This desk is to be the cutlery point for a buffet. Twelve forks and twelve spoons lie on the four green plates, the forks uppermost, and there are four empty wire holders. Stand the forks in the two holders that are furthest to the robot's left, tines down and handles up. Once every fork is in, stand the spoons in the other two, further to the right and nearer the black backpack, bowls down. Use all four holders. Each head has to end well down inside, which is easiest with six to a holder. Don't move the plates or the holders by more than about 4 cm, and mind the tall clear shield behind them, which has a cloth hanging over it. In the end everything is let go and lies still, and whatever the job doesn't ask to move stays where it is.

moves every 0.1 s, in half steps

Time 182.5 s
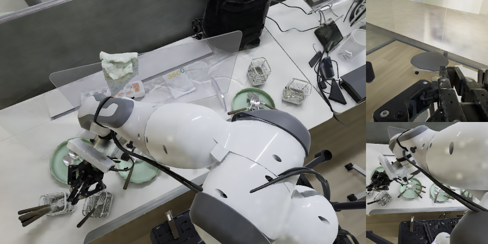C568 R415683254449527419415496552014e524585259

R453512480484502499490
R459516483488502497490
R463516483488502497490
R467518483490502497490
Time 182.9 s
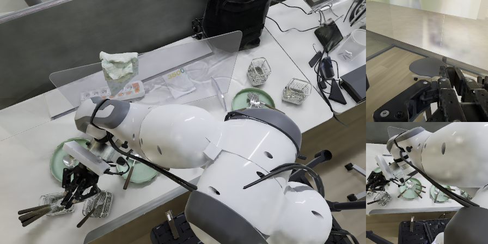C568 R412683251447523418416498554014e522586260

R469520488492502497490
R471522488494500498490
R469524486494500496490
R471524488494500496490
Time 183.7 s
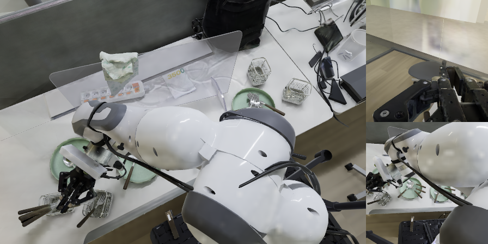C568 R409683249447521418416498554014e521587260

R482524499496500494490
R482522499496500496490
R486514501
R492508501
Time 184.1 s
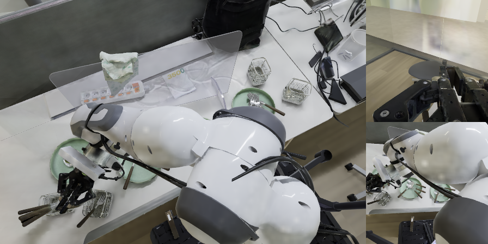C568 R407686248447520417416499554014e518589262

R496500504
R500496502
R502494500
R504494500
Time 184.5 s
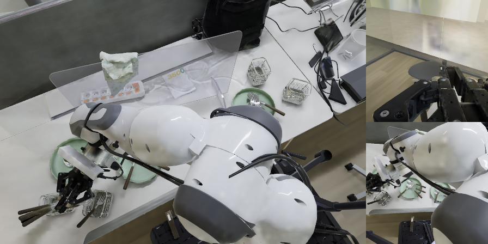C568 R406686249447520417416500554014e518589262

R506496498
R506496498
R506496498
R506496498
R506496498
R506496498
R506498498
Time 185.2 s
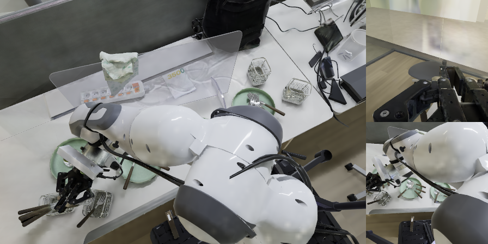C568 R406686249447520418416500554014e518589262

R506500498
R506502498
R506502498
R504502498
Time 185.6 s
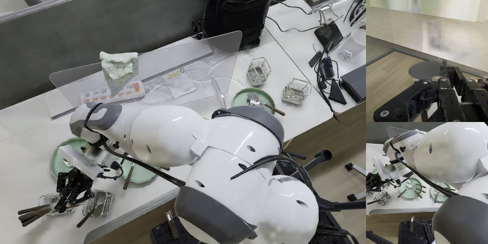C568 R407685249447520418416500554014e518589262

hold
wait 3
R500516504
R500532506
R501554510
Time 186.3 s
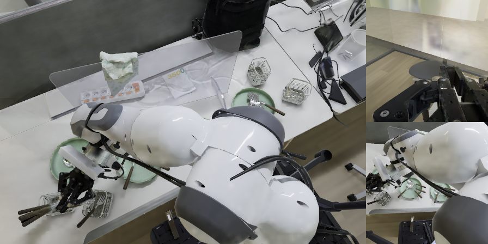C568 R407686249447521418416501554014e518589262

R501576512
R499590512
R497590512
R495580512
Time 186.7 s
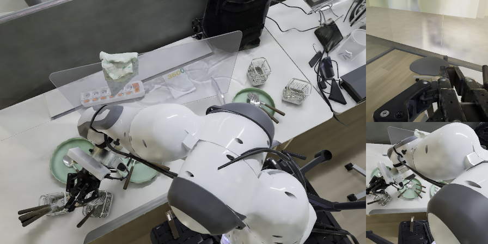C568 R409696250447521418416503555014e515592265

R491566511
R487554511
R485546511504498504490
R485540511504498504490
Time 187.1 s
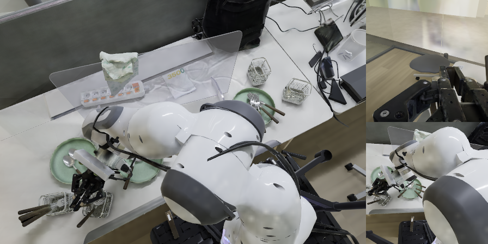C568 R410702251447521418417503555014e513595268

R485536511504498504490
R485534509502496506490
R485536509502496506490
R487538509502496506490
